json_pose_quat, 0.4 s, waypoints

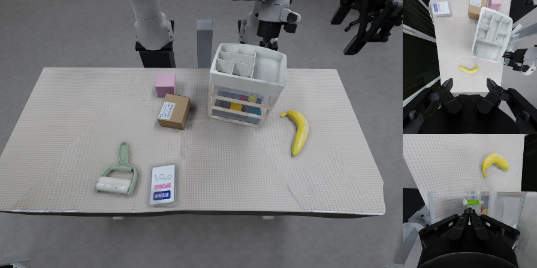R 276 198 104, 45 -6 -89, 86 -22 45, 1. L 485 258 395, 0 0 -100, -100 3 0, 85. Camera 841 -27 659, -45 0 -89, 0 100 0
{"right": {"position": [0.276, 0.198, 0.104], "rotation": [0.168, 0.762, 0.603, 0.165], "gripper": 0.001}, "left": {"position": [0.485, 0.258, 0.395], "rotation": [0.000, 0.698, -0.716, 0.003], "gripper": 0.085}}

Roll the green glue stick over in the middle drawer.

{"right": {"position": [0.277, 0.199, 0.108], "rotation": [0.169, 0.761, 0.603, 0.168], "gripper": 0.000}}
